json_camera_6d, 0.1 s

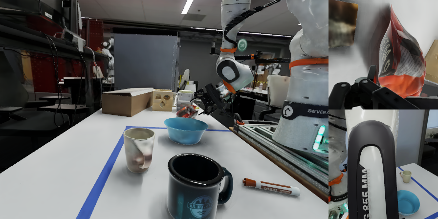R 178 -8 940, -69 50 53, -50 -85 15, 89. Camera 258, 6 -97 -22
{"arm": {"position": [0.178, -0.008, 0.940], "rotation": [-0.525, 0.158, -0.837, -0.498, -0.854, 0.151], "gripper": 0.089}}

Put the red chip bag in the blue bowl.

{"arm": {"position": [0.163, 0.010, 0.961], "rotation": [-0.546, 0.147, -0.825, -0.492, -0.853, 0.174], "gripper": 0.089}}
